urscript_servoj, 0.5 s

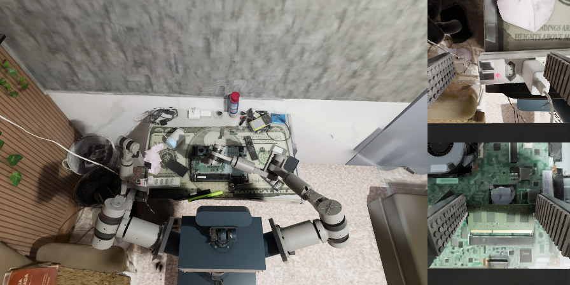R joints -31 107 46 -71 14 94 69, 477 38 46, 46 1 -89, 1 -100 0, 66. L joints 44 92 -100 -108 -21 150 -29, 369 442 111, -1 0 -100, 4 -100 0, 81. Camera -162 29 1341, 51 0 -86, 2 -100 1
servoj([-0.5466, 1.8688, 0.8079, -1.2441, 0.2479, 1.6471, 1.2082]) # right
rq_move(45) # right
servoj([0.7650, 1.6069, -1.7382, -1.8921, -0.3679, 2.6183, -0.5023]) # left
rq_move(0) # left

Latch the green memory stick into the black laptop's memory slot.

servoj([-0.5226, 1.8504, 0.7539, -1.2391, 0.2985, 1.6327, 1.2552]) # right
rq_move(52) # right
